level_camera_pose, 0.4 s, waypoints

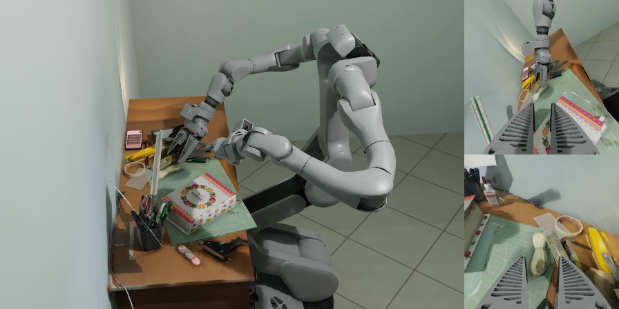R -220 1202 1745, -55 71 -45, -64 0 77, 62. L -67 1023 1502, -42 58 70, 82 57 2, 31. Camera 1261, 0 56 83, 100 0 0
R445800686445571455436500577062 L483756625458558570582557502031

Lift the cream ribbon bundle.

R445801686446571455436500577062 L483756626458558570582557502033
